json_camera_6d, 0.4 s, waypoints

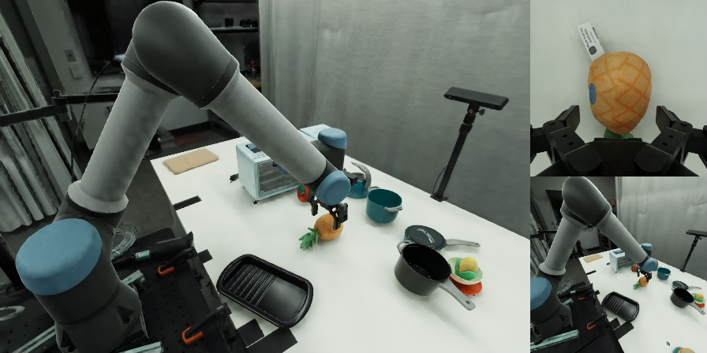R 195 142 848, 5 86 50, 59 38 -71, 85. Camera 628, -5 -86 -50
{"arm": {"position": [0.195, 0.142, 0.848], "rotation": [0.802, -0.333, 0.495, 0.595, 0.382, -0.707], "gripper": 0.085}}

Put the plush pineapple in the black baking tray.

{"arm": {"position": [0.199, 0.175, 0.867], "rotation": [0.802, -0.335, 0.495, 0.596, 0.381, -0.707], "gripper": 0.081}}
